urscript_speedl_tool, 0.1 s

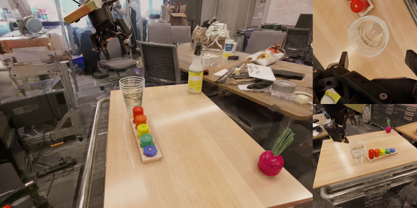R -133 141 637, 36 92 -15, -85 39 36, 87. Camera 363, -1 46 89, 100 1 0

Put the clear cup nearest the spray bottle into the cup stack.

speedl(in_tool([-0.008, 0.001, 0.005, 0.00, 0.00, 0.00]), a=5)
rq_move(1)
